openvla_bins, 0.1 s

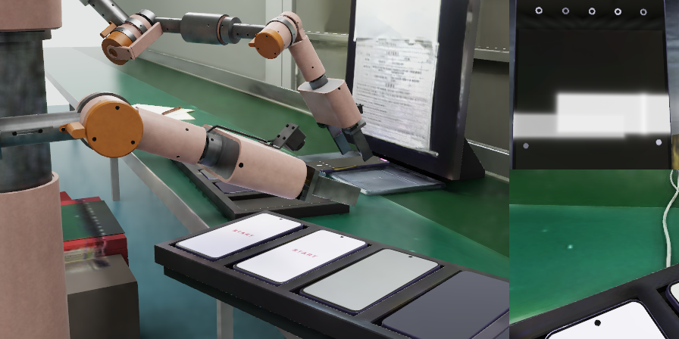R 92 20 814, 87 26 42, 37 20 -91, 78. L 204 -40 1366, 48 81 34, 37 17 -91, 78. Camera 330, 0 -97 -24

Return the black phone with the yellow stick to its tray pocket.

128 128 128 128 128 128 255 129 129 128 128 128 128 255
